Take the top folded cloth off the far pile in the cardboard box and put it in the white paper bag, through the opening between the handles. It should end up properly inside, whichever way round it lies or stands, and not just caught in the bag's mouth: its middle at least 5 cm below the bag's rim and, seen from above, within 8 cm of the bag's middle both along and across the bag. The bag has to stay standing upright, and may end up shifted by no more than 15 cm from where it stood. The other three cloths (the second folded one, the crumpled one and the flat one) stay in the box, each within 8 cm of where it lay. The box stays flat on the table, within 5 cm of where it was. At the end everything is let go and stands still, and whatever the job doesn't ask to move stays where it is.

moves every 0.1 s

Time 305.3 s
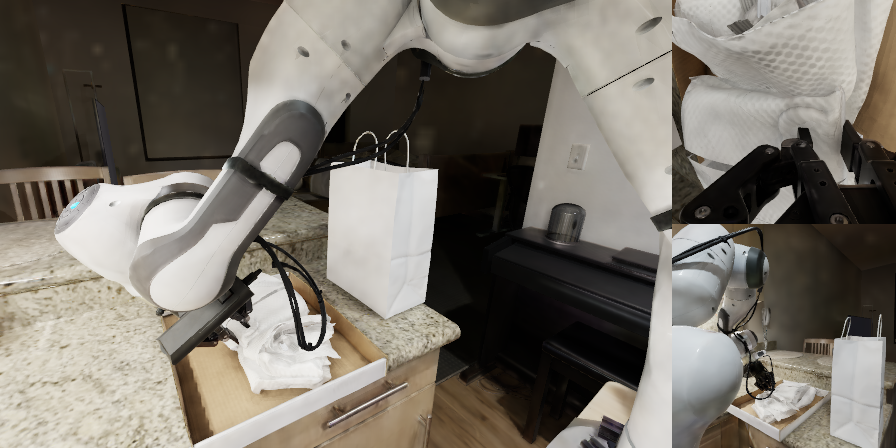C518 R458597381536580547431557456026e530474332

R502502499
R502502499
R502502499
R502501499
R502501499
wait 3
R501495500498499500490
R501490501497499500490
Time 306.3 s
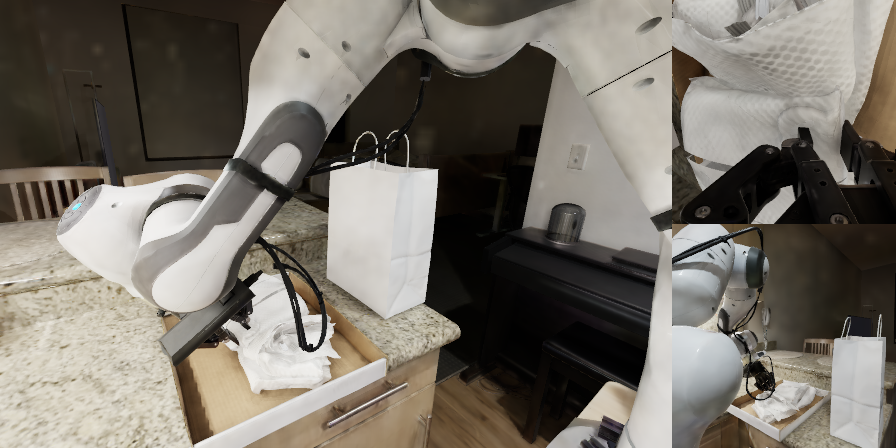C518 R458598380536581547431557455026e531474332

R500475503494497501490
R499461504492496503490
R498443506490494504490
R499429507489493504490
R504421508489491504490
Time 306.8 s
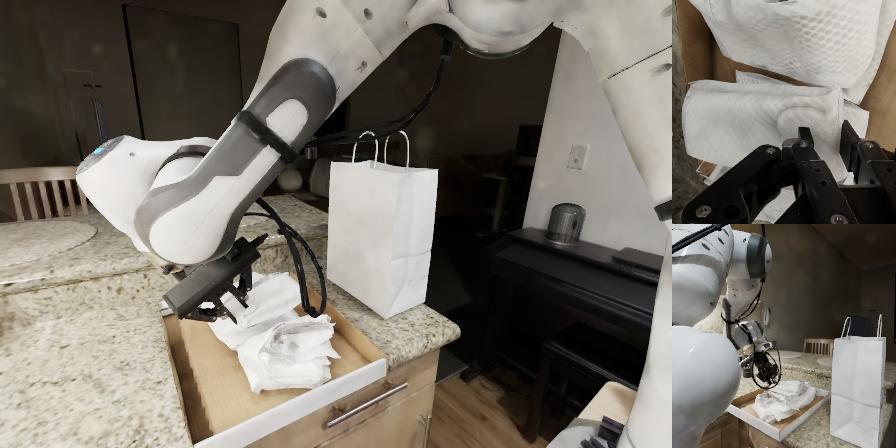C518 R456586383531587538432548445025e537468332

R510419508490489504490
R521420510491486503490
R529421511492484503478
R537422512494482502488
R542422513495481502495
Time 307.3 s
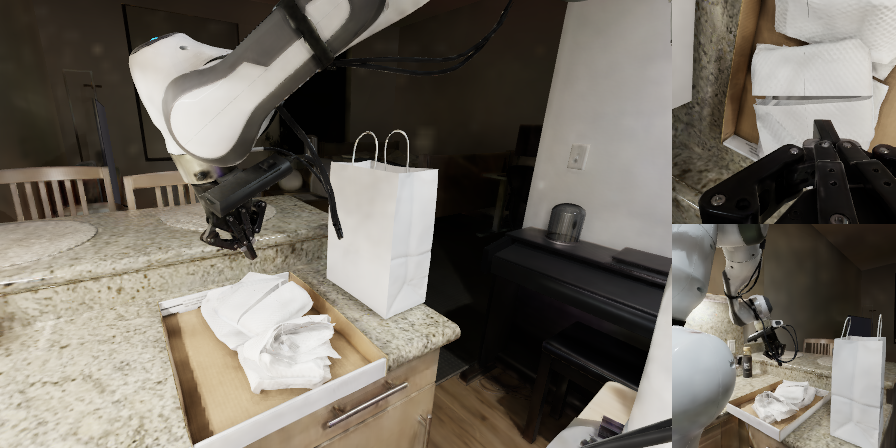C518 R462560390521593531441537428000e552457327

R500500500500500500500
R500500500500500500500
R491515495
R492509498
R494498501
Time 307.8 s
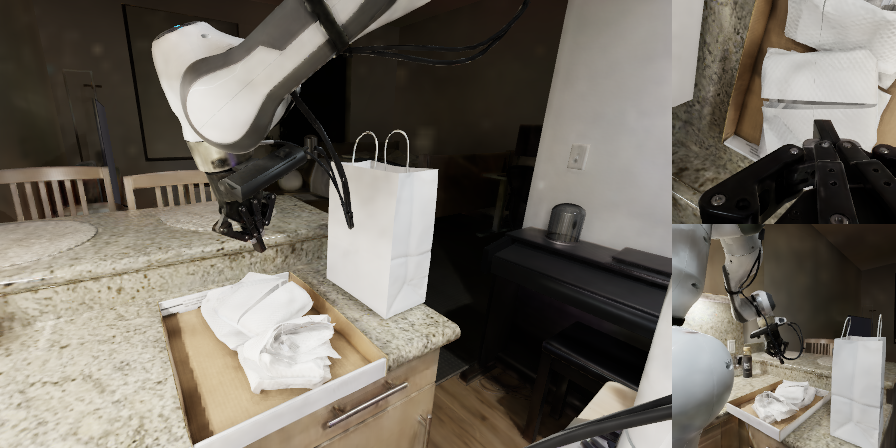C518 R465559391519594529443535425000e556455326

R495491502503501500500
R495489502503501500500
R495489502503501500500
R496490502503501500500
R499493501
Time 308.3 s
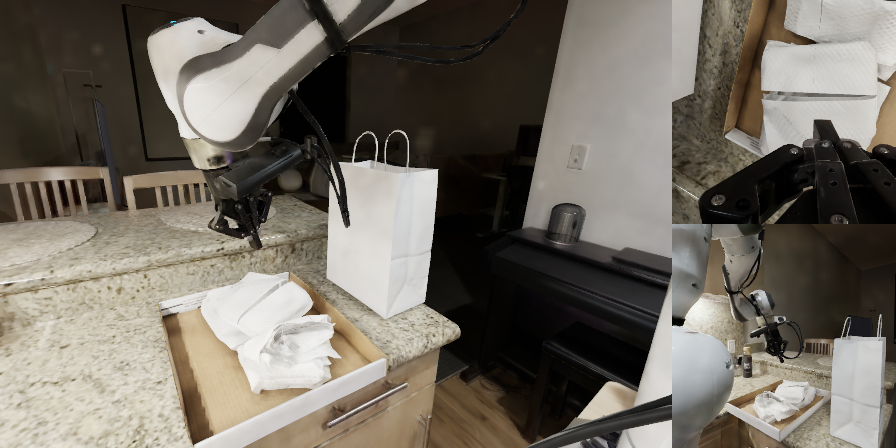C518 R463558391518594530443535426000e555455326

R502496500
R503498500
R503500500
R502500500
hold
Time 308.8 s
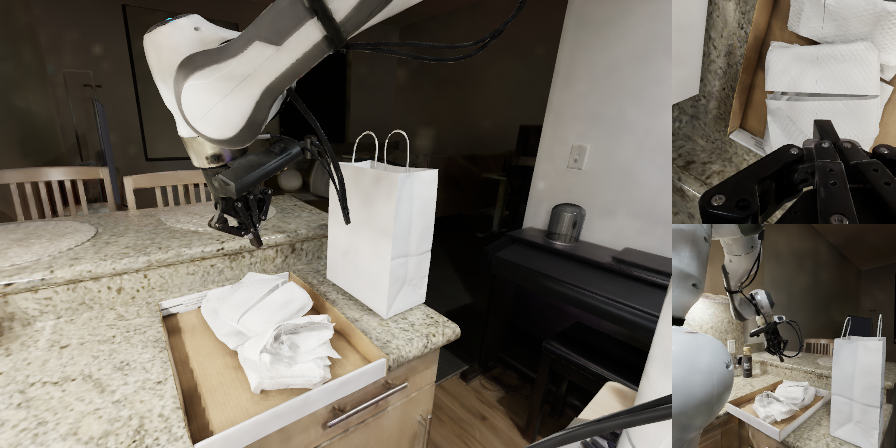C518 R463557391520593531442536427000e555455326

hold
hold
hold
R500506497502500500514
R499511495505500499506
R497524488511501499521
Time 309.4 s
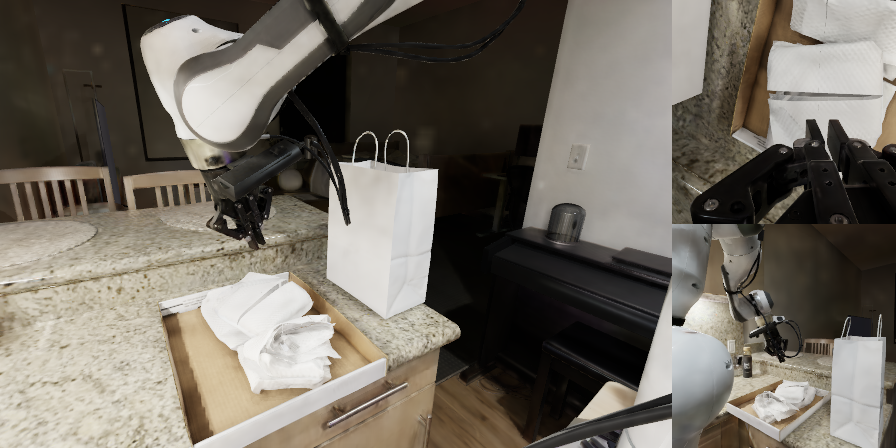C518 R464557391521592534442539428010e555455326

R494536482516501499512
R493535481514500500515
R491539479515500500524
R491539481516500501519
R491536484515500501516
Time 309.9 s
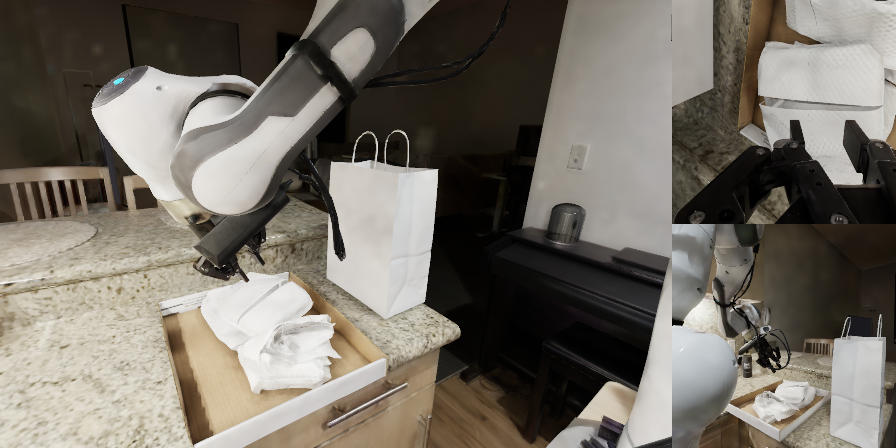C518 R462567386523583551443554438036e550457325

R493535484514500500524
R495530487512500500517
R496526490511500499515
R497522492509500499505
R498518493508500499500
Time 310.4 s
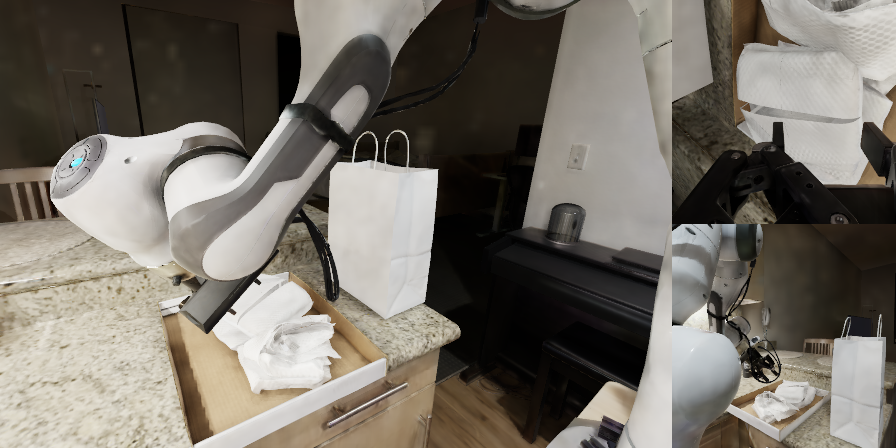C518 R459578380523573564443564448060e543461325

R499514495506500499500
R499512496505500499507
R499512497505500499507
R498512497505500499506
R498513496505500499500
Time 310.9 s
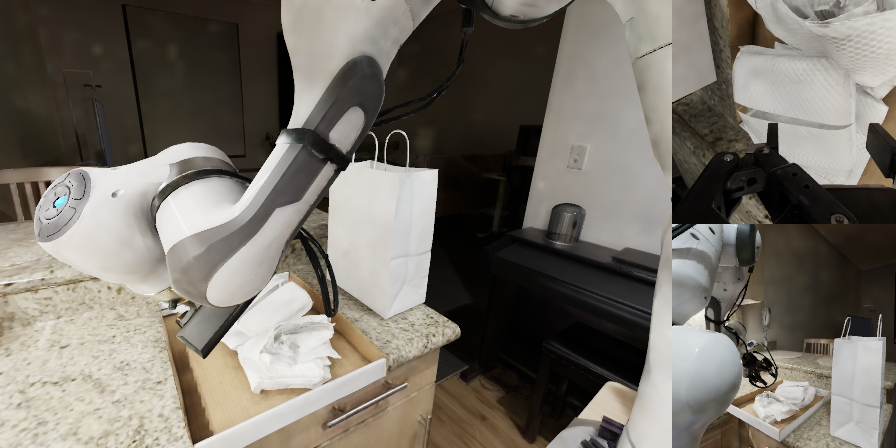C518 R459581378523569569443567452067e540463325

R497512497504500499500
R497509498
R498507499
R498505500
R498504501
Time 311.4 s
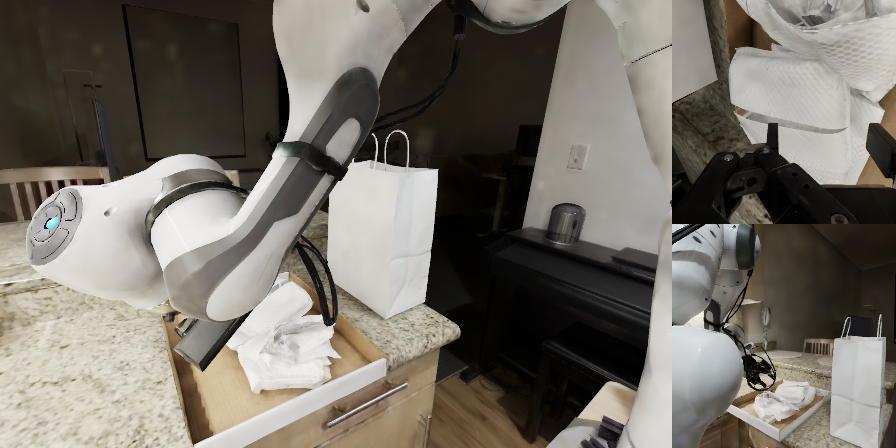C518 R459583378524567570443568454067e538464325

R498504500
R499503499
R500502499
R500501500
hold
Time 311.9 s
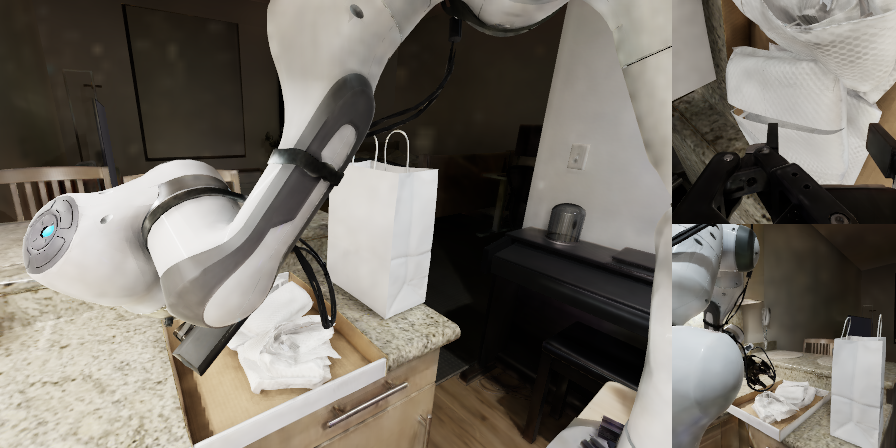C518 R459584378524566571444569454067e537466325

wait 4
R501504502501500499500
R502508505502500498500
R503517511505500496494
R503524515507500495494
R501522512505500495500
R501521512504500496500
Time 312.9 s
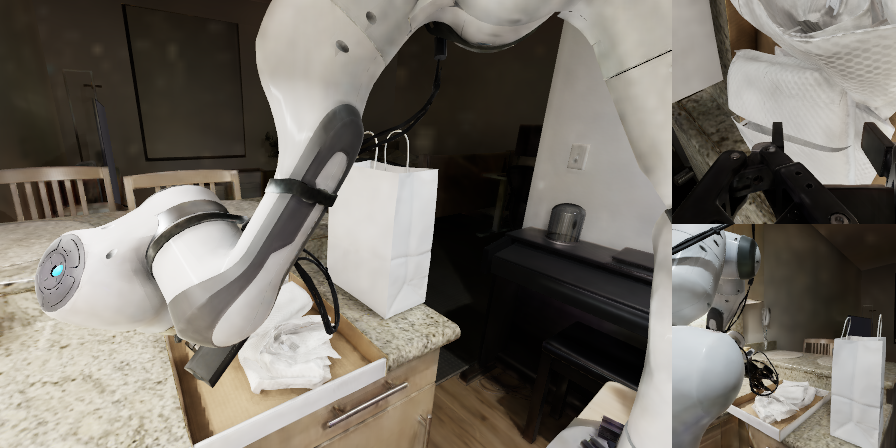C518 R461590382527561574448574458061e533469326

R500517513503500497500
R501513513503500498500
R501511513
R501509511
R501508509
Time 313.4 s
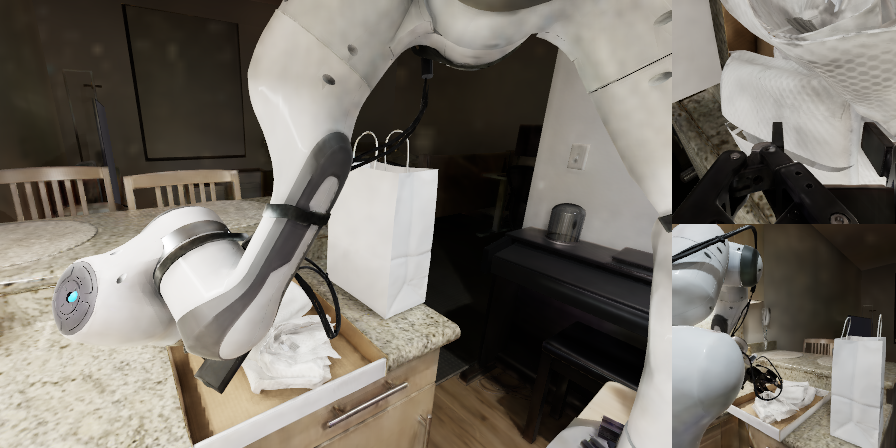C518 R462594386529558576449577461061e530473328

R501507508
R501506506
R500507506
R500508507
R500507505
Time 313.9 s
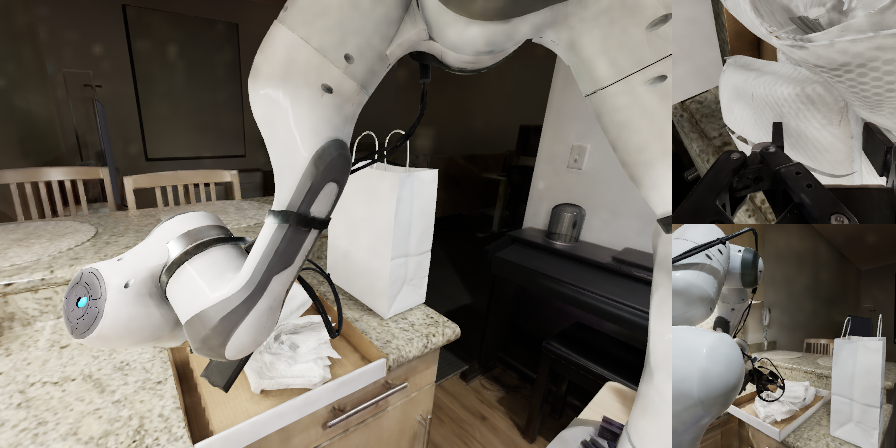C518 R463596388530557577450578462061e529474328

R499506504499500501460
R498505502498500502460
R497505501498499502460
R498504500498499502460
R498504500498499501462
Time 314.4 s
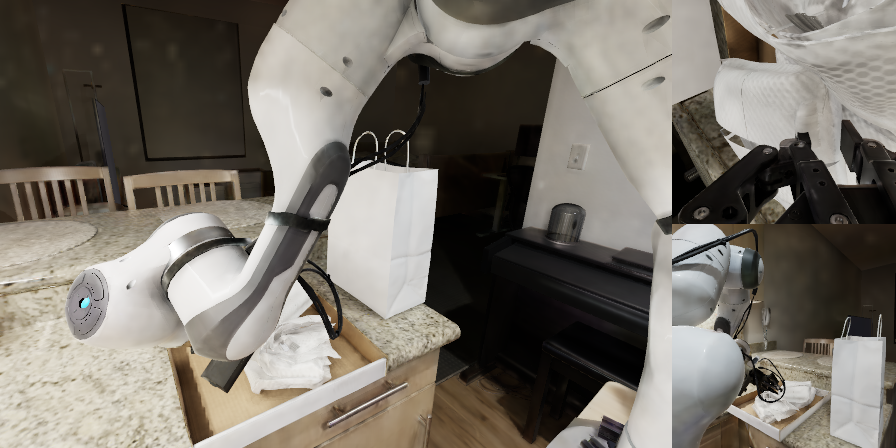C518 R463596389530557577450578462028e529474329

R499504501499499501472
R500503501499500501482
R501503501499500501490
R501503500499500500490
R501503500499500500490
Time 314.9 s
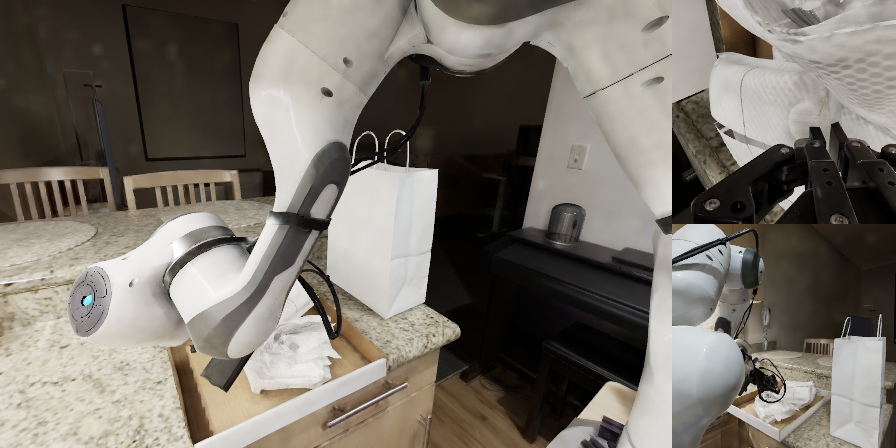C518 R462597390529558576449577461010e529474329

R501502499
R501502499
R501502499
R501502499
R501502499
R501501499
R501501499
R501501499
R501501499
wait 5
R501500498
R500499497
R500498497
R500498497
R500498498
R500498498
R500498498
R500498498
R500498498
R500498498
R500498498
R500498499
R500498499
R500498499
R500498499
R499495500
R499492500499500500490
R498486501497499500490
R498480503496499500490
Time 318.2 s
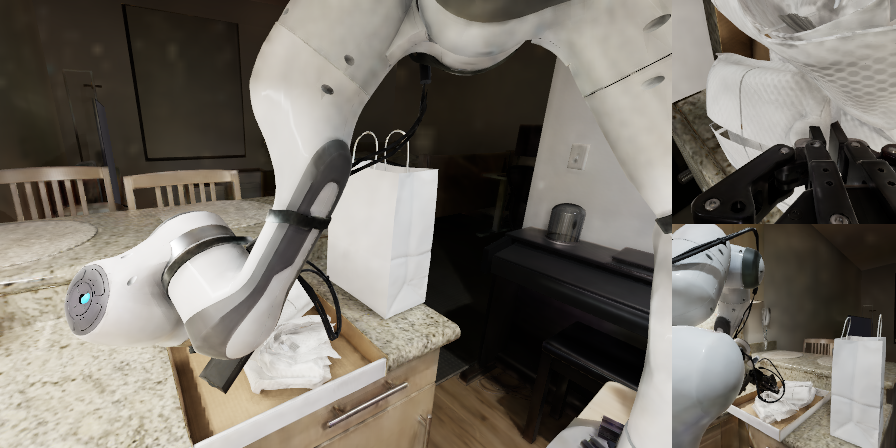C518 R462596388529559575449576460010e529474329

R498474506495499501490
R498471508495499501490
R499473508496499501490
R500478507497498501490
R501485505
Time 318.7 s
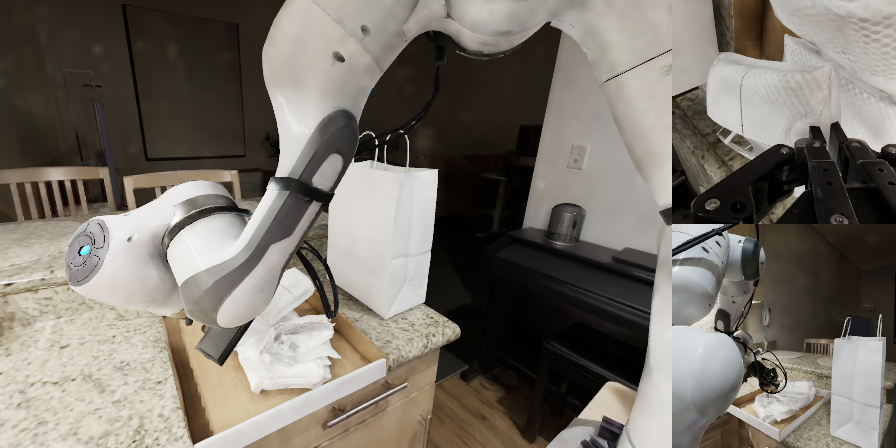C518 R460589389528563572449573455010e533470329

R502491504
R503493503
R502494503
R502494504
R501495503
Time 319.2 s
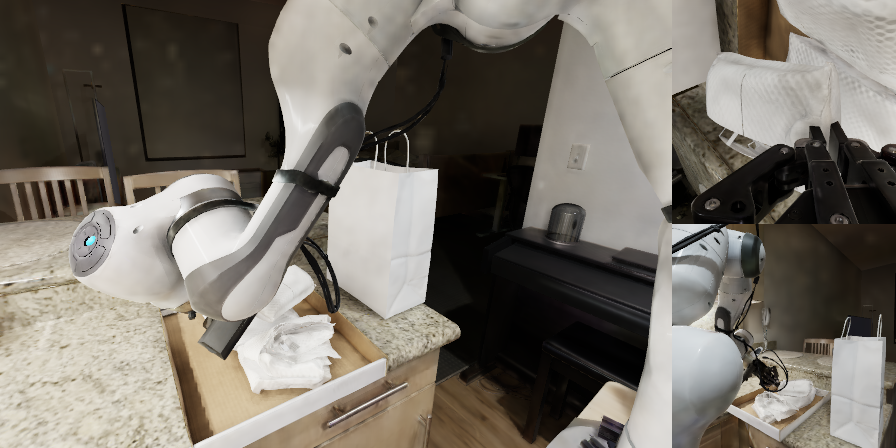C518 R461588390527564572449573454010e535468329

R501497502
hold
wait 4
R498497501499500500490
R498493501497500500490
R496481502493499500490
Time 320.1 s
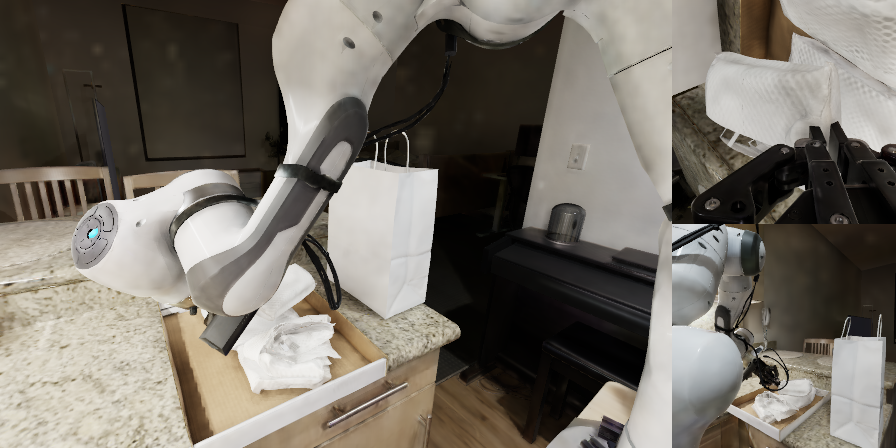C518 R461587390527565571449572453010e537467328

R494470504490498501490
R492458506487496501490
R491450506485495502490
R495445506484494502490
R500443506485493501490
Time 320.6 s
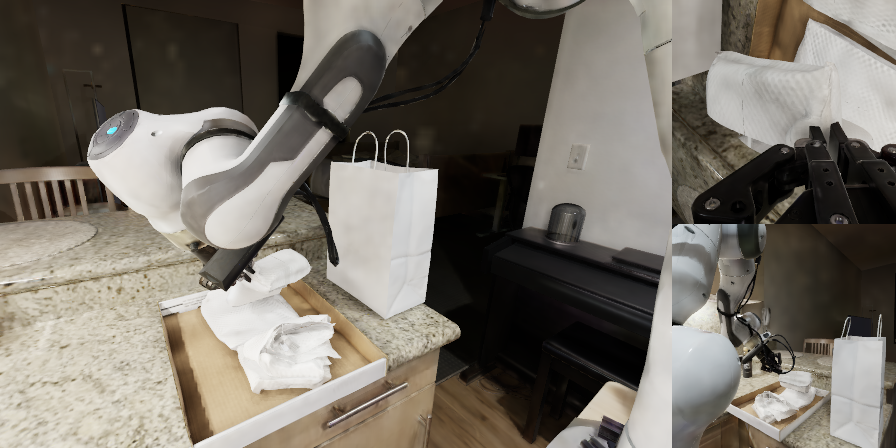C518 R459574392523576560450562440010e545461327

R509441507486491500490
R517440508487489500490
R525438508489488500490
R532437509490487499490
R537436508491486499490
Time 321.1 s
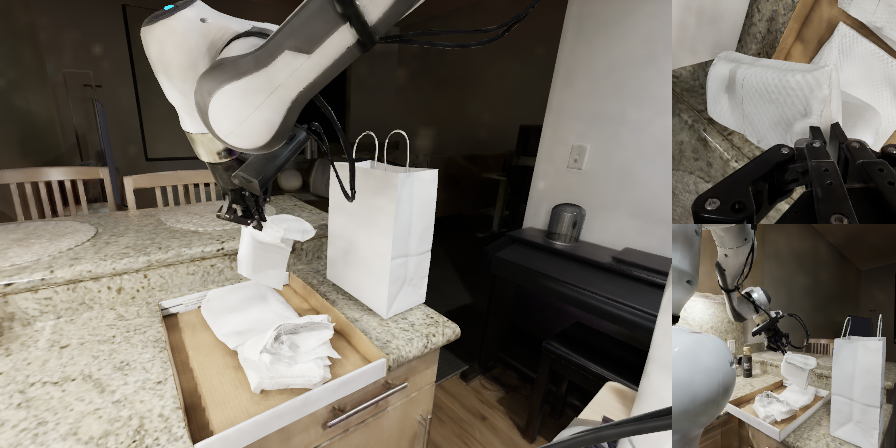C518 R466547397515587547460549423010e561452320

R538436508491485499490
R538437508492485500490
R538437509492485500490
R539438509492485499490
R539438509492485499490
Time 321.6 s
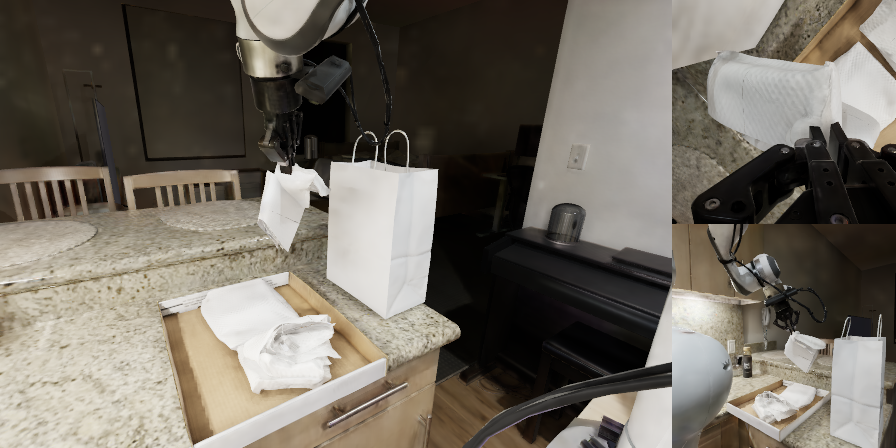C518 R477525401506591540473540413010e575447310

R538438509492485499490
R536437510491485499490
R534436510491485499490
R532436511491485499490
R531437514492485500490
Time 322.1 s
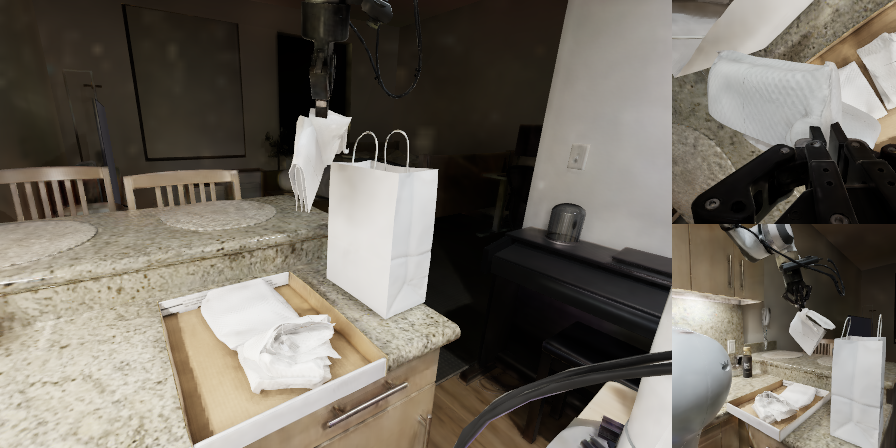C518 R492500404497595532490532406010e584447303

R530438517493486500490
R530440522495486500490
R531441525496487500490
R531443529498487501490
R531444532498488501490
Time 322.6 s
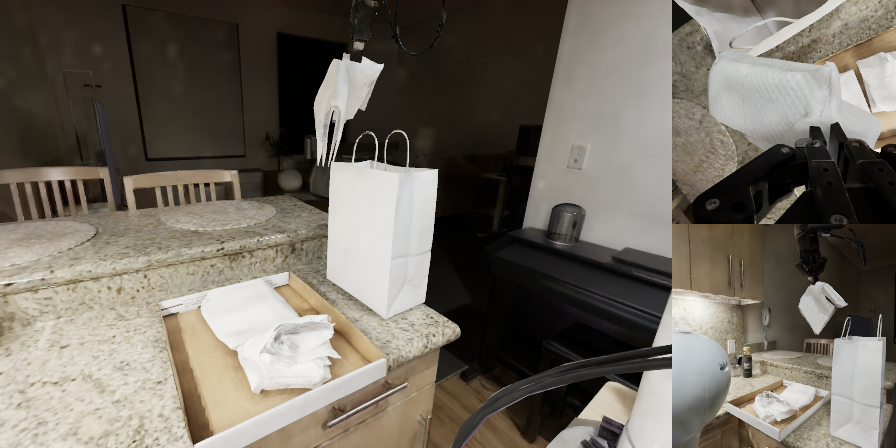C518 R506477411489596527506528404010e587447304

R530446534499488500490
R529447536499488500490
R526457537498489499490
R524467538497490498490
R516479533497493497490
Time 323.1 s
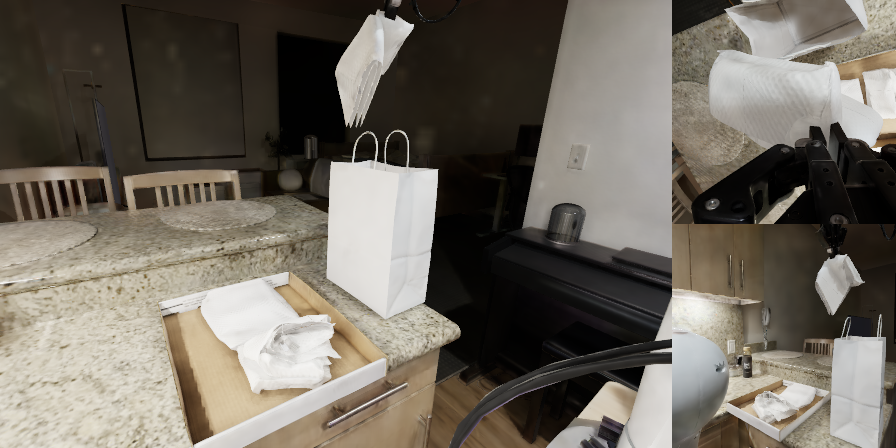C518 R523456422481595526520530407010e585447311

R516493535496494496490
R516503534495495495490
R516508533495496494490
R515510530495497494490
R511511525495497495490
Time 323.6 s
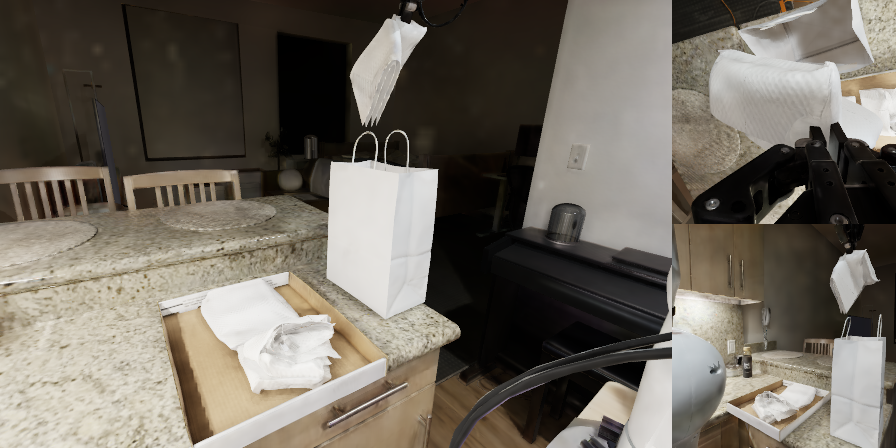C518 R531456432483596522526526407010e581448321

R507510520495498496490
R505509517496498496490
R504508514496499496490
R502507512497499496490
R502507511497499497490
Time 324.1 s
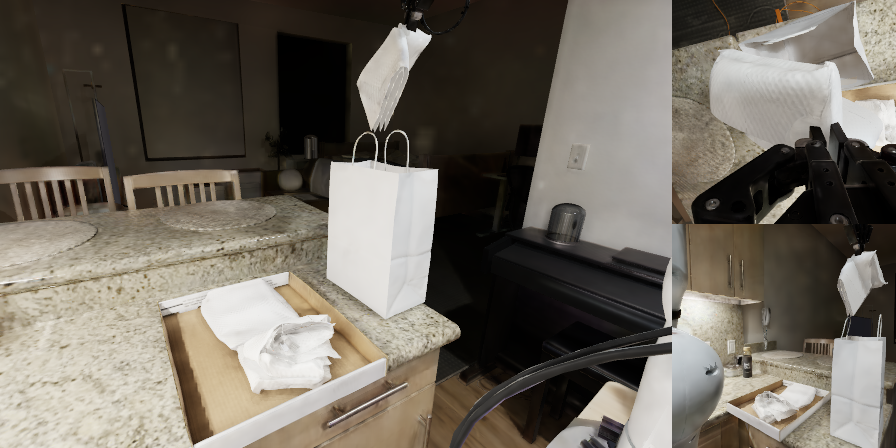C518 R535458437485597520529523407010e578449326

R501507510497499497490
R502508510496499497490
R501508509496499497490
R499507508497500498490
R497506506497500498490
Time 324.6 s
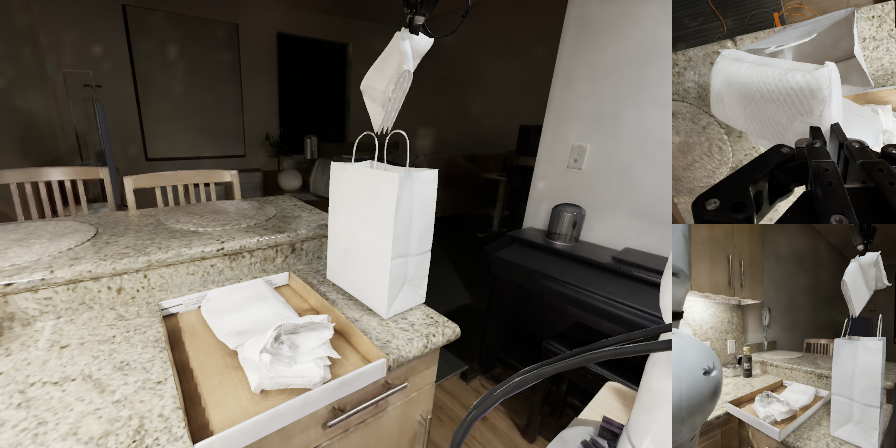C518 R537459439486597518530522407010e578450328

R496505504498500498490
R496504503
R496504503
R496504503
R497503503
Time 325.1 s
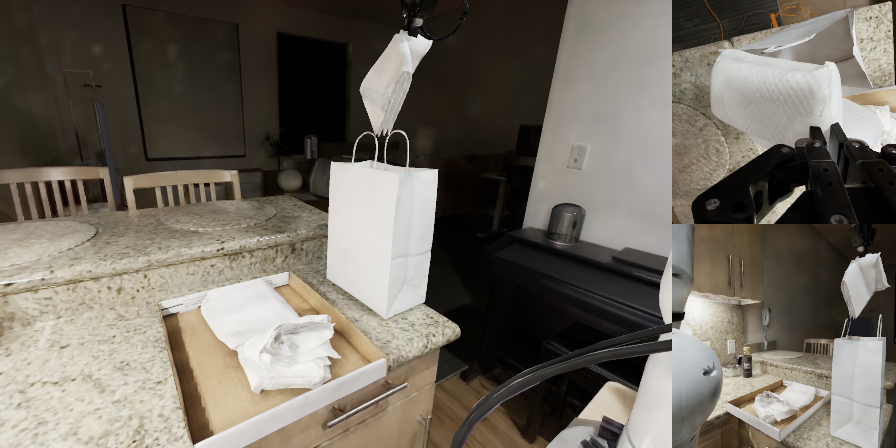C518 R536460440487598517531520407010e577450330

R498501502
hold
R501498499
R501498499
hold
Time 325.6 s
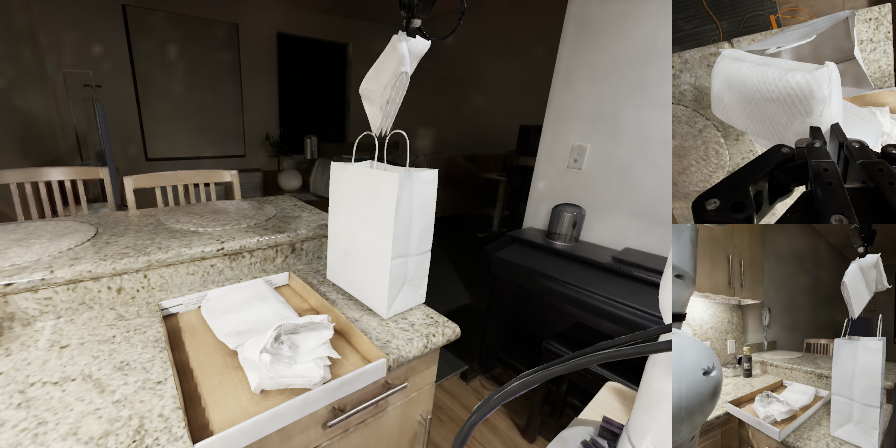C518 R536460440488598517531520407010e576451331

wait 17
R499505500499499500490
R498511500498498499490
R495525501496496497490
R492537503495493495490
R494532504496493495490
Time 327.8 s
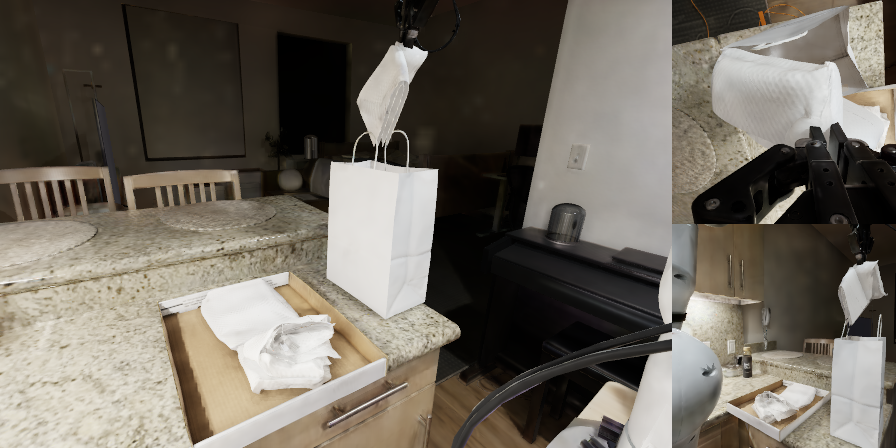C518 R534467439489599511534514407010e575451331

R494536507497493494490
R494539510497492493490
R495534510498493494490
R496538510499493493490
R496541510499493494490
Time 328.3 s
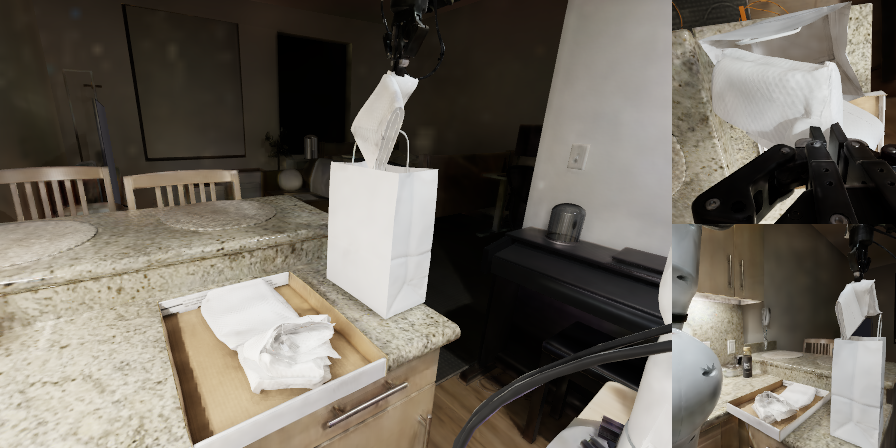C518 R531481439493600503540506409010e574452332

R498535508500494494490
R498538507500494494490
R498541506500494495490
R499536505501495495490
R500539505500495495490
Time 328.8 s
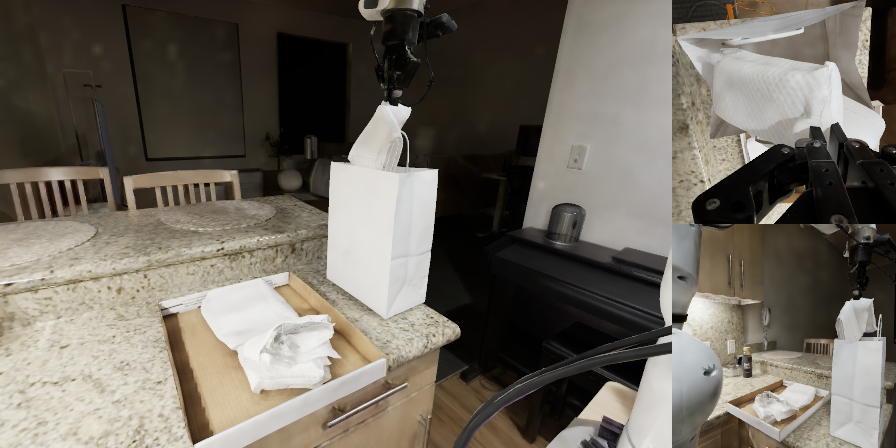C518 R529495440496600499545501411010e573452332

R501541504501495495490
R501534504501496496490
R502537504502496497490
R502539504502496497490
R503533503502496497490
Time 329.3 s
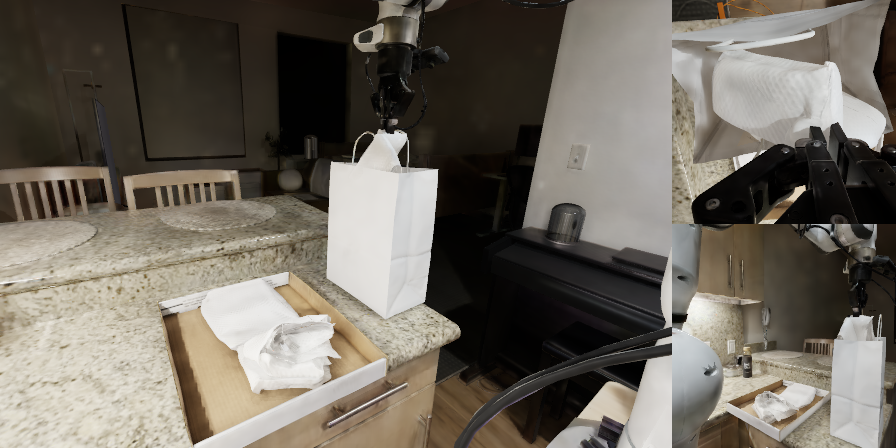C518 R528510441498600497546498411010e573452332

R504536502502496497490
R504538503502496497490
R504532503503496497490
R505535504503496497490
R505538505503495498490
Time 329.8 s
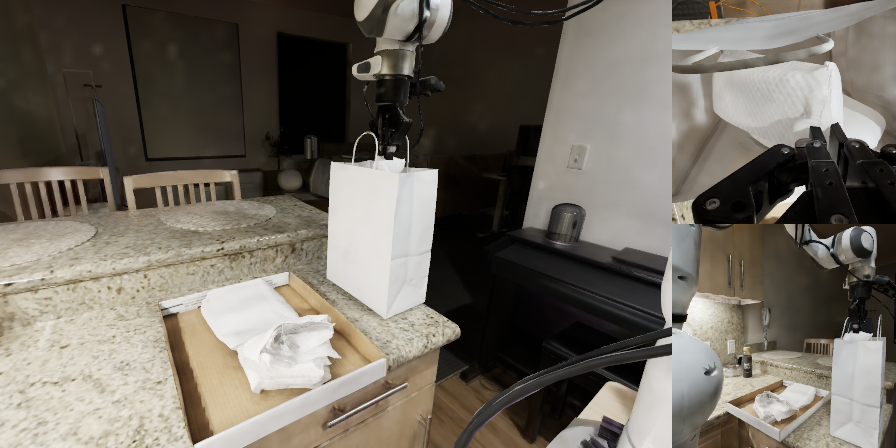C518 R528525441499600496548497412010e573452332

R505530505503496498490
R506533507503495498490
R507536509503495498490
R506528509503495498490
R507533510503495498490
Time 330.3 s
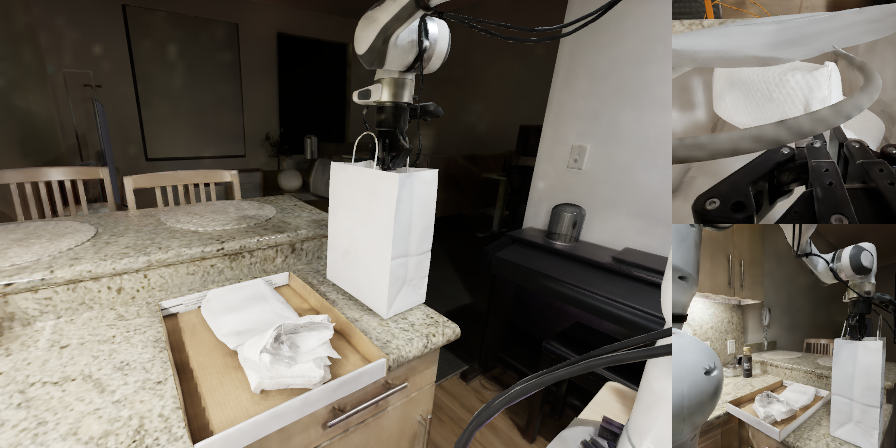C518 R529538440499600496550497413010e573452333

R507536512503495498490
R507540512503496498490
R506540511502496498490
R505532511502496498490
R503526511502496499490
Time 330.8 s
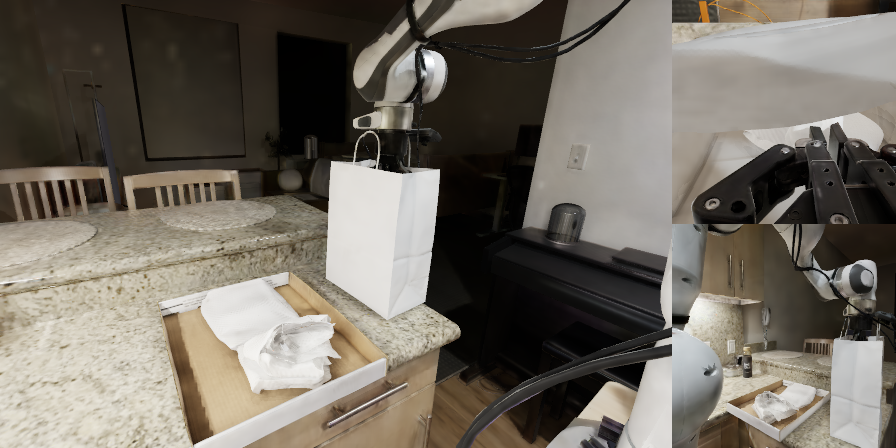C518 R531551441500600496551496414010e571453335

R502520511502496499490
R502517510502497500490
R501514510502497500490
R501512510502497500490
R500509510502497500490
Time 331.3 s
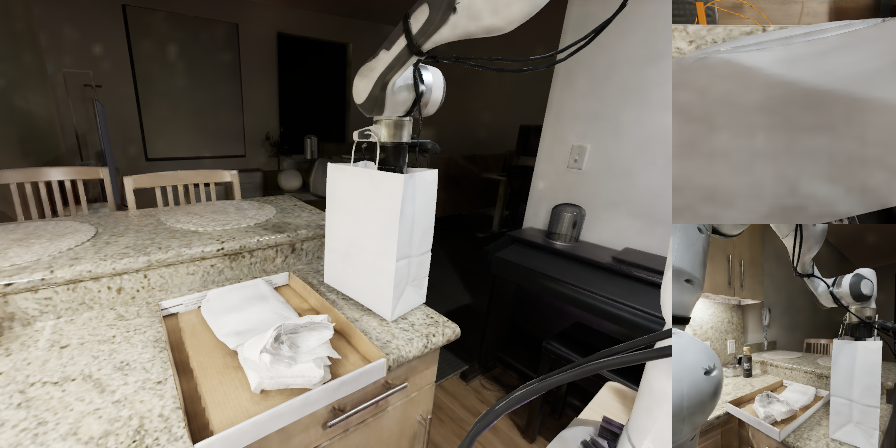C518 R531557441501600496552496415010e570454336

R500509510502497500490
R500509510502497500490
R500510510502497500490
R499508510502497500490
R499505510502498500490
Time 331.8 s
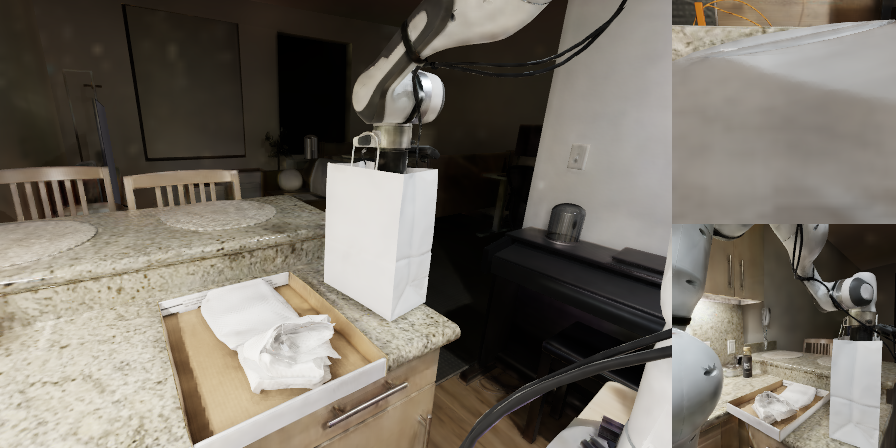C518 R531561441501600496553496415010e570454337

R499502510502498500490
R499501509502498501490
R499501509502498501490
R499501509502498500490
R500501508
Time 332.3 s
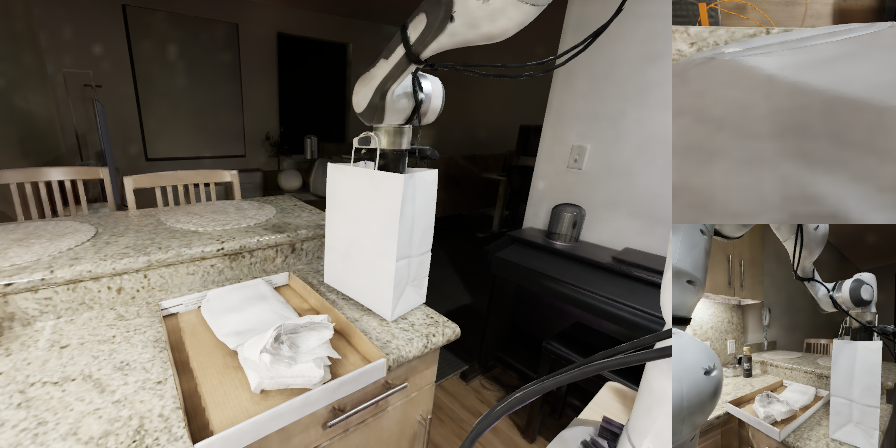C518 R531561442501600497553497415010e569455338

R500500506
R500500505
R500499504
R500499504
R501499503
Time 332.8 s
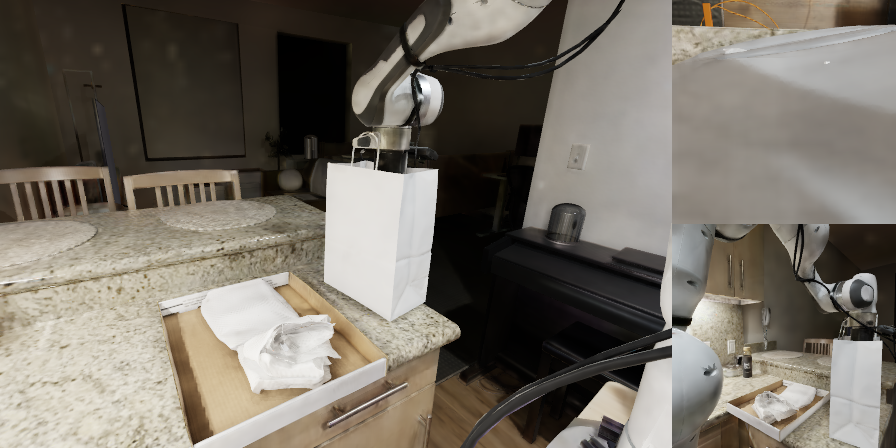C518 R531561443501600498554498416010e569455338

R501499502
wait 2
R502499499
R502500498
R501500498
R501500498
R501500498
R501500498
R501500498
hold
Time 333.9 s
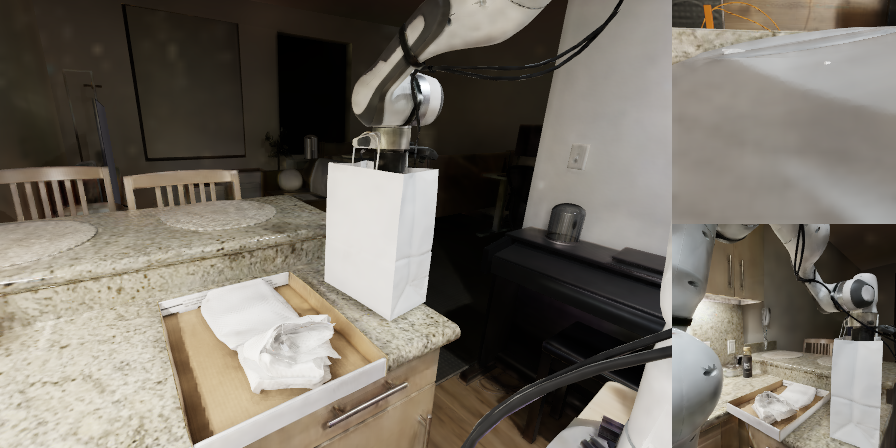C518 R531561444501600498554498416010e569455338

hold
R500499499500500500540
R500499499500500500540
R500499499500500500540
R499499499500500500531
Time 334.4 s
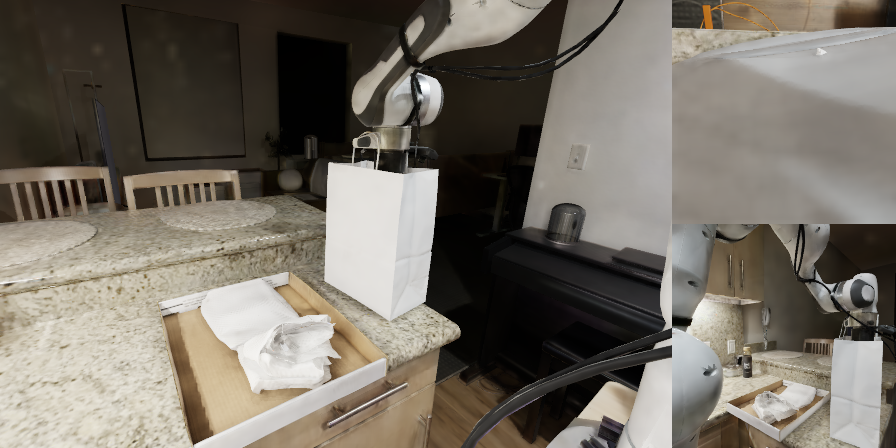C518 R531561444502600498554498416034e569455338

R499499499500500500522
R499499499500500500512
hold
hold
hold
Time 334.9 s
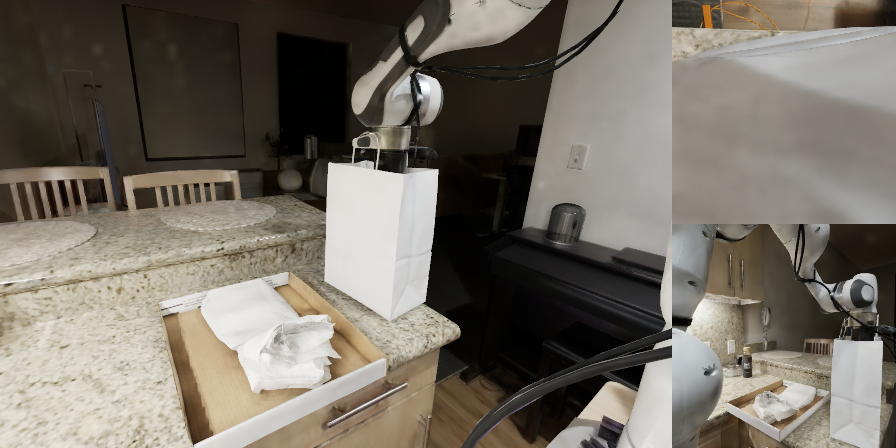C518 R531561443502600498554498416051e569455338

hold
hold
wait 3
R501493500
R500486501
R500469502
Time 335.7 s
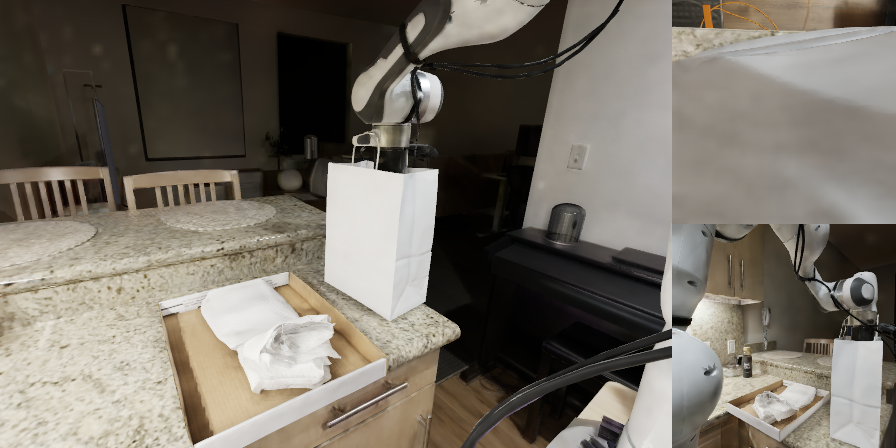C518 R531559443502600498554497416051e569455338

R499454503
R499439504
R499431504
R499426504
R498425504501501501500
